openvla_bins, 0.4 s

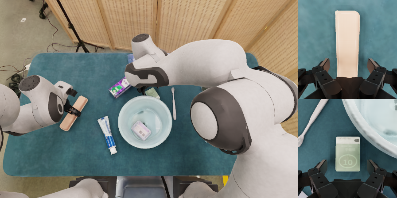R 11 -49 897, 13 57 81, -86 47 -19, 78. L -399 66 854, 0 37 93, 91 39 -16, 76. Camera 859, 0 -36 -93

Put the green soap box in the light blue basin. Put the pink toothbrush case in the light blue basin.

128 130 131 128 128 128 222 128 130 131 128 128 128 217
